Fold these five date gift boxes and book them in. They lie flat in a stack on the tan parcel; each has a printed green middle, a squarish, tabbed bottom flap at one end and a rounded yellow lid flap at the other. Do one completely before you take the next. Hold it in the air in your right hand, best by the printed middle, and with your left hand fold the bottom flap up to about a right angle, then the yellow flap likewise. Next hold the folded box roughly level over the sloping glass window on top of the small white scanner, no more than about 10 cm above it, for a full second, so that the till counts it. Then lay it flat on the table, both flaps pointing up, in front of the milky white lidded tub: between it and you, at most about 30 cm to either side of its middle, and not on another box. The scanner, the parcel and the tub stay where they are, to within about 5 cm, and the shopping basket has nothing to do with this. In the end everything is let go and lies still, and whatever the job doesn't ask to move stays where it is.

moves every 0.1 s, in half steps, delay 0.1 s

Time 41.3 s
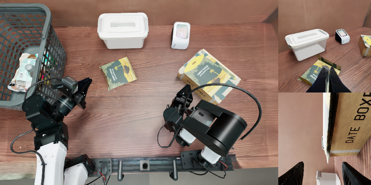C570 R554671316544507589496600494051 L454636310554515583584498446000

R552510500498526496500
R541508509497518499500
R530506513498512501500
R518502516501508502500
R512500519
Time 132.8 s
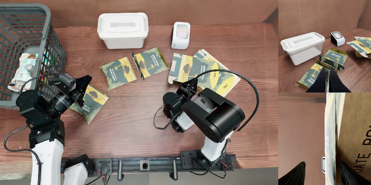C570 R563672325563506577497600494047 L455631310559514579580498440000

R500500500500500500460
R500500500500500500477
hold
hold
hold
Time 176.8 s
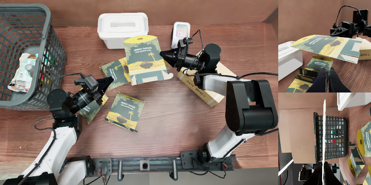C570 R519646345404501527500600497001 L475639312577503563563503423000

R475508493502468499499 L529538496491508495500
R482510493502474499499 L519532494490504496500
R482508493504478500499 L517528493491504495500
R480510493504478500499 L517524495494504496500
R478512494503478501499 L520530496490504496500
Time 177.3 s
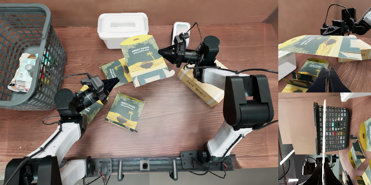C570 R518644345401501514500600497001 L479641312581500559559503419000

R478512494503478501499 L519528494492504497500
R478512494503478501499 L517526495492504497500
R482512494503482501499 L511526495492502497500
R484514494503486501499 L507522495492500497500
R486516493500488500499 L504518494490500498500
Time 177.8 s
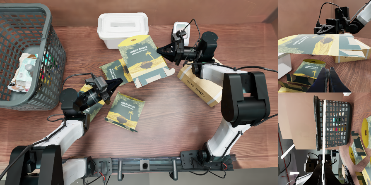C570 R516644345400500506500600497001 L482643313583499556556502417000

R487516495500490500499 L504518494491500499500
R487514495503492501499 L503518492491500499500
R487512495504492500499 L504516494493500499500
R490512496500494500499 L502514495
R495508498 L501510497
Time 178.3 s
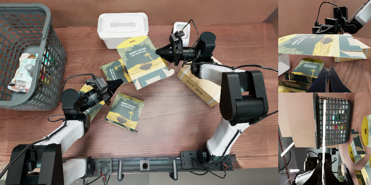C570 R515645345400500504500600498001 L483644312583500556556500417000

R498504501 L500506500
hold
hold
hold
hold
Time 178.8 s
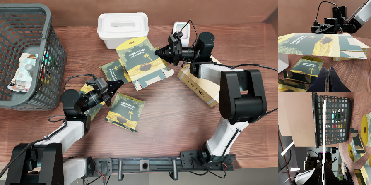C570 R515646345400500502500600498001 L483646312583501556556498417000

hold
hold
L512510493500502500500
L522522484500504500500
L539536479500508500500
L550542479498510501500
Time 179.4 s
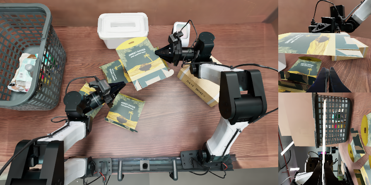C570 R514646345400500502500600498001 L486648309585500553553500415000

L562532487496512502500
L568518497498512501500
L565494505503510501500
L559476516504506500500
L536452519508502499500
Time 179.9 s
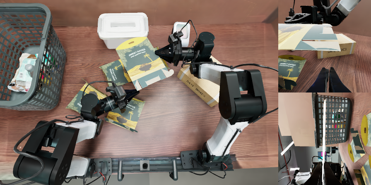C570 R514646345400500502500600498001 L500654305590503544544496410000

L517438519510498498500
L503424518512496497500
L501414517514498496500
L497422523514500496500
L493426529514500496500
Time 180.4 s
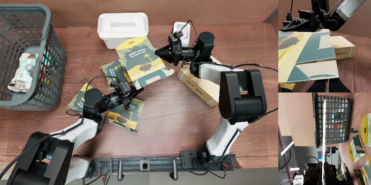C570 R514646345400500502500600498001 L503647307590505544544495410000

L489432531512500497500
L485432532512500497500
L486438528512500497500
L486446523514502496500
L489456515512502497500
